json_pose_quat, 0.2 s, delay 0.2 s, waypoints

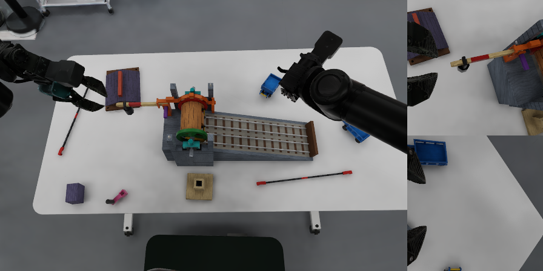R 604 -273 108, 35 -31 -88, -65 -76 1, 64. L 537 311 187, 14 -39 -91, -94 23 -24, 25. Camera 146 -4 860, 39 4 -92, 2 -100 -4
{"right": {"position": [0.604, -0.273, 0.108], "rotation": [0.090, 0.910, -0.337, 0.225], "gripper": 0.064}, "left": {"position": [0.537, 0.311, 0.187], "rotation": [0.063, 0.585, -0.783, 0.201], "gripper": 0.025}}

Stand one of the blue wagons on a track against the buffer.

{"right": {"position": [0.650, -0.197, 0.104], "rotation": [0.098, 0.903, -0.294, 0.296]}, "left": {"position": [0.534, 0.347, 0.177], "rotation": [-0.052, 0.487, -0.851, 0.190], "gripper": 0.024}}
